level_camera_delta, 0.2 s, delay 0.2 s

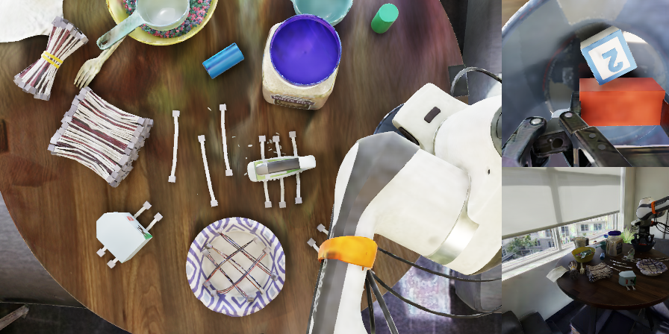R 236 821 47, 2 100 -2, 3 -2 -100, 62. Camera 852, -3 100 5, 100 3 0

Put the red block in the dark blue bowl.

R497509506502498502460
